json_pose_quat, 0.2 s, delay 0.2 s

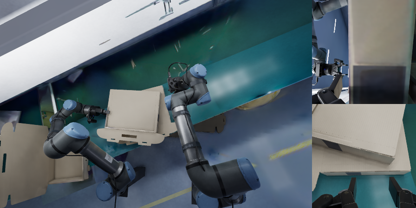R 615 -90 235, -14 53 -84, 97 25 0, 49. L 501 349 109, -13 -99 1, 0 -1 -100, 88. Camera 306 -204 1323, 21 18 -96, 5 -98 -18
{"right": {"position": [0.615, -0.090, 0.235], "rotation": [0.226, -0.588, -0.757, -0.174], "gripper": 0.049}, "left": {"position": [0.501, 0.349, 0.109], "rotation": [0.048, -0.045, -0.704, 0.708], "gripper": 0.088}}

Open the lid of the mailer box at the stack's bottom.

{"right": {"gripper": 0.050}, "left": {"position": [0.504, 0.371, 0.109]}}
